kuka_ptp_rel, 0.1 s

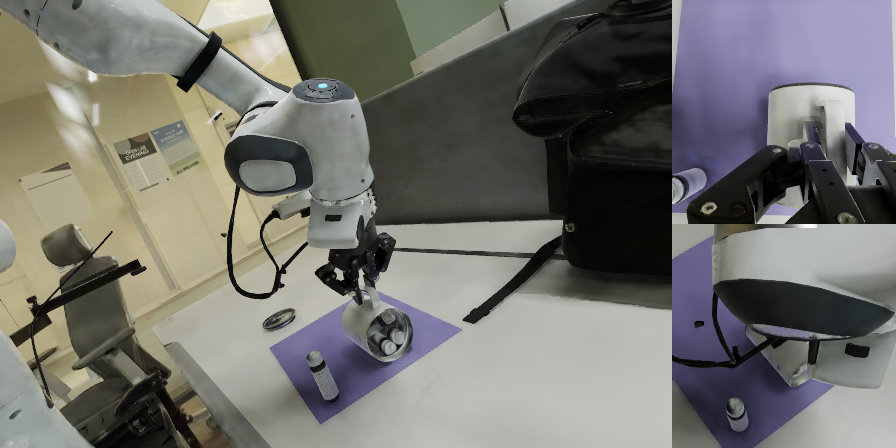R joints -49 26 26 -130 27 143 52, 496 -122 105, 9 44 -89, 98 -18 1, 23. Camera 174 -697 364, 48 85 -20, 76 -52 -38

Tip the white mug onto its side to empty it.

PTP_REL {A1 3.79, A2 -0.90, A3 -2.42, A4 -0.87, A5 -4.89, A6 1.77, A7 5.64}
GRIP(24.1)
